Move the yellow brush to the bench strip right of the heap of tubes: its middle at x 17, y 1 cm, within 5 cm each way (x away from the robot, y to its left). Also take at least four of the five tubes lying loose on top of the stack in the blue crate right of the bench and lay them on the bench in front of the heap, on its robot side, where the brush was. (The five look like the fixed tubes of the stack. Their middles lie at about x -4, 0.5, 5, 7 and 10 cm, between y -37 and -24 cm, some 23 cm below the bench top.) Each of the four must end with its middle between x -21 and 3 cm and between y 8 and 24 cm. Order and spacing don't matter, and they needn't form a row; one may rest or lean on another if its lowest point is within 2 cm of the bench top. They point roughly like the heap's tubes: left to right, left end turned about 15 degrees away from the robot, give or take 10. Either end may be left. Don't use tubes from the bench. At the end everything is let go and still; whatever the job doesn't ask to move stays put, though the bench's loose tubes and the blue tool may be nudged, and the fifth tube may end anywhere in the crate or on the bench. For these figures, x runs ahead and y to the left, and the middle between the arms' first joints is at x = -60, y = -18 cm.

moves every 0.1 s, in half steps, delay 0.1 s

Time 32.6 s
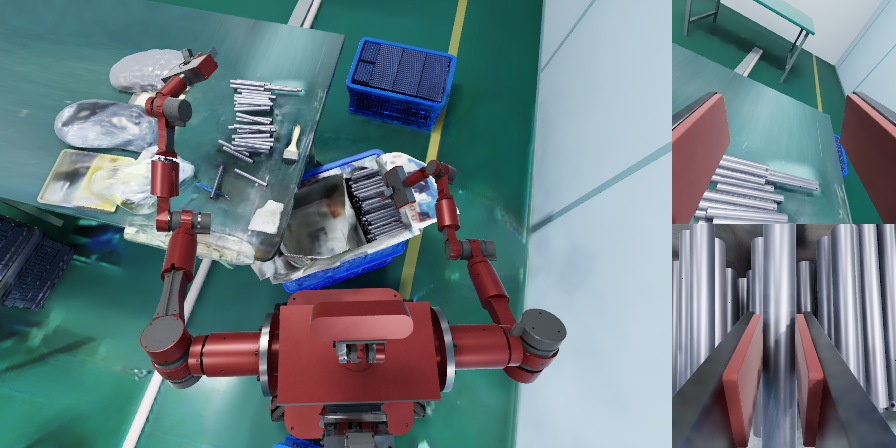C570 R542826402448585499469482593014e594760326 L393700473527526593588455487051e376722337

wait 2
R485488502e491494505
R443454505498502504490e467484510
R394414504496504505490e436470514
R354374499498504504490e411454514
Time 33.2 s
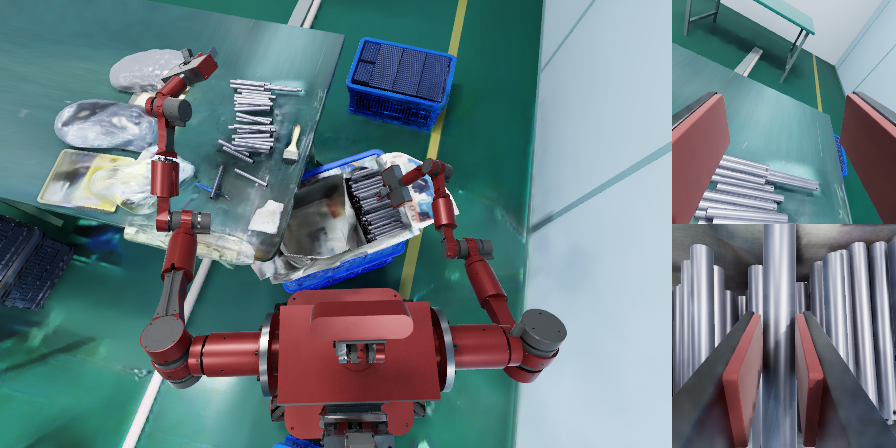C570 R531818402448585498471484594014e586756327 L393700473527526593588455487051e376722337

R331348487496504505490e393444511
R324332470496506505490e385432504
R328324454495508503490e382430492
R339330436495508503490e383428482
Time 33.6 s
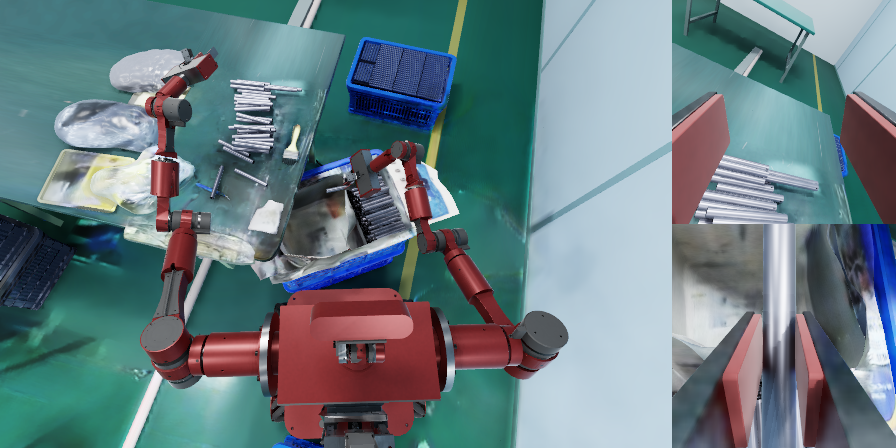C570 R499787398445583498477487596014e567745328 L393700473527526593588455487051e376722337

R361348428495510503490e397434474
R391372431496510500490e417444472
R419406440496506500490e437456474
R455444461e465474483
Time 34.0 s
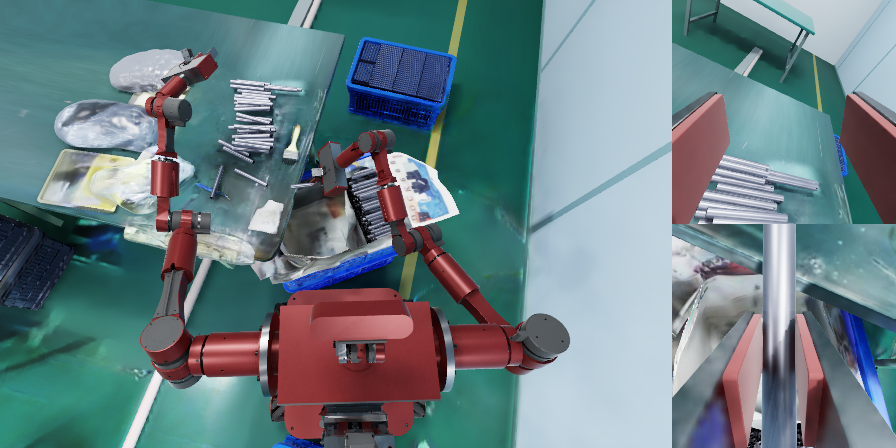C570 R472757384444583499484491598014e547733323 L393700473527526593588455487051e376722337

R484480484e487492494
R496496498
hold
hold
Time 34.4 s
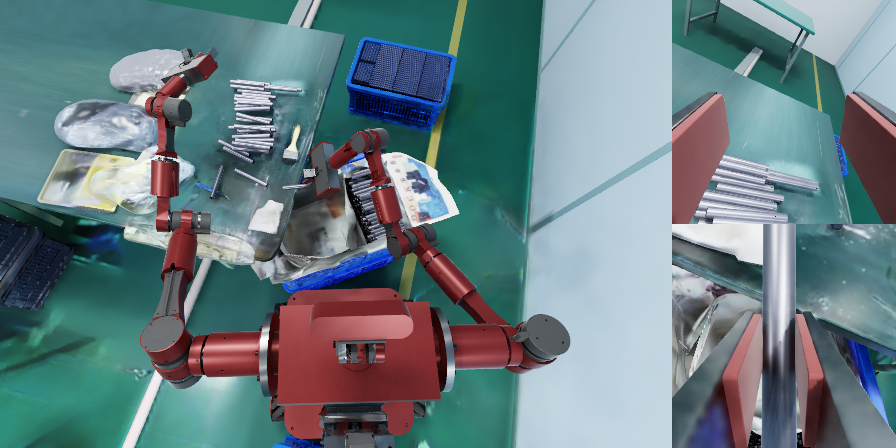C570 R469752380444583499485491598014e543730321 L393700473527526593588455487051e376722337

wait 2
R490506499499504498490e494500494
R464522493500514496490e480500481
R435538487499522491490e465500467
R414548478501528490490e453494458
R404552470504530491490e448496447
